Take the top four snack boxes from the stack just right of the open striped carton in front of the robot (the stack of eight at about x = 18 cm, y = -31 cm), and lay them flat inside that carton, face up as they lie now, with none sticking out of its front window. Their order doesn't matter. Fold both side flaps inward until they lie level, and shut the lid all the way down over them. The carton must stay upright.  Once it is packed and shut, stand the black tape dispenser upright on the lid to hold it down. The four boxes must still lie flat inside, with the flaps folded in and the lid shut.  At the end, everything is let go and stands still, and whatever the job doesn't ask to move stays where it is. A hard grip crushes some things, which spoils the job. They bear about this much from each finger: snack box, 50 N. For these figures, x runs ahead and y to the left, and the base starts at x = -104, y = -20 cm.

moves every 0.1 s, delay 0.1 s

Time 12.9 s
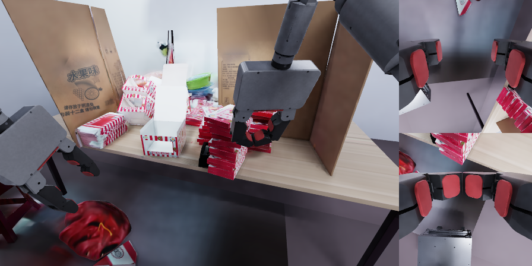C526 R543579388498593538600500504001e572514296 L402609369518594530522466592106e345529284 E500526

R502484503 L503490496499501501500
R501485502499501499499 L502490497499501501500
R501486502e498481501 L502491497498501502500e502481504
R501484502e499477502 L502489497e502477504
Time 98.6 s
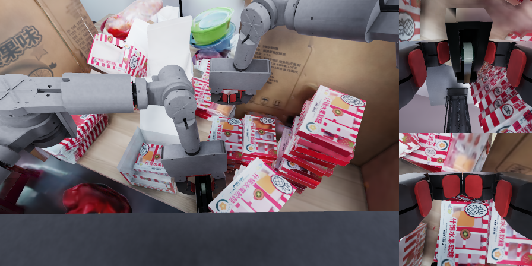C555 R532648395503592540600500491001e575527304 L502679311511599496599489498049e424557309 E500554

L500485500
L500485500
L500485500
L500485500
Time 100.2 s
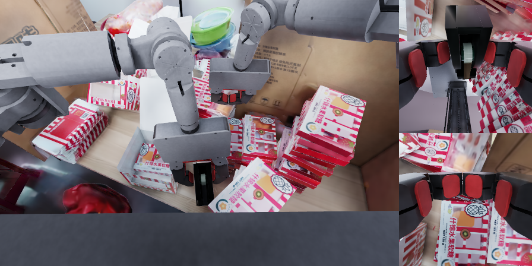C555 R532648395503592540600500491001e575527304 L501655311510599496599490498048e422543309 E500554

L500485500
L501484500
L500486500
L500492500
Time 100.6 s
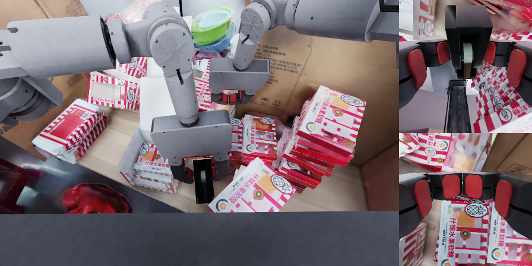C555 R532648395503592540600500491001e575527304 L502649312511599496599489498048e423539308 E500554

L500497499
hold
hold
hold
L487481499499495500490e488489501
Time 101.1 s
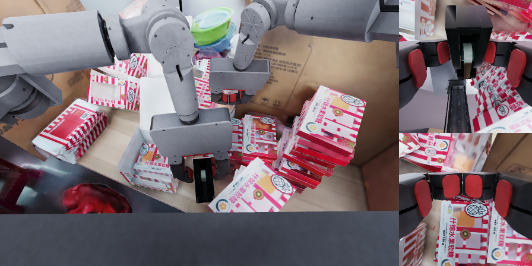C555 R532648395503592540600500491001e575527304 L502648312511599496599489498048e421537307 E500554

L456441495499485501490e460466500
L433412490499479502490e440450494
L442426491501484501490e449458490
L473466495501493500490e475481494
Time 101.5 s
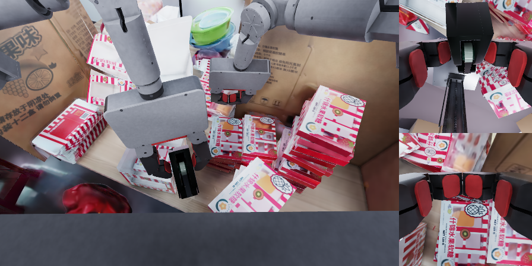C555 R532648395503592540600500491001e575527304 L483624309510599497598491519048e408526307 E500554

L495492499
hold
hold
hold
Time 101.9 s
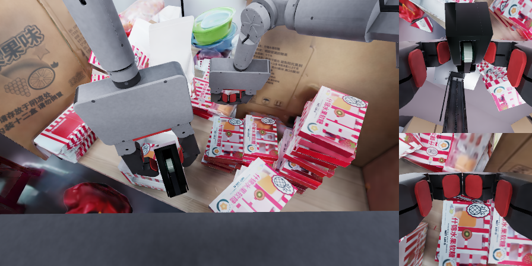C555 R532648395503592540600500491001e575527304 L478619308509600498597492522048e402522306 E500554

hold
L495498512500498499490e494502501
L480497543501490498490e478508504
L453498579502481497490e459516505
L417505599502473498490e442524503
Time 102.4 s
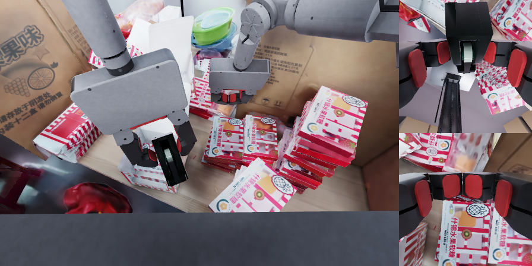C555 R532648395503592540600500491001e575527304 L474618320513599500594488531048e395525307 E500554

L382516597500468500490e434529497
L359529575498467503490e435532491
L355536545495470505490e442530486
L374534518494476505490e455524484
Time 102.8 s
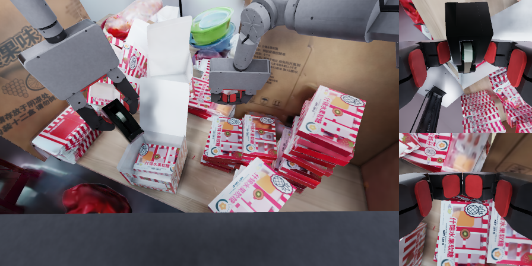C555 R532648395503592540600500491001e575527304 L425626357509599505572490569047e371535305 E500554

L419522502496485503490e471515488
L468509498498494501490e488506494
L495502499
hold
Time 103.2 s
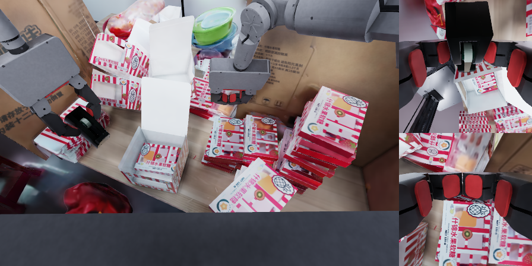C555 R532648395503592540600500491001e575527304 L396635359504600500557497582047e360542302 E500554

hold
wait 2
L499510502e499505500
L499539504e496520501
L499569504e493537500
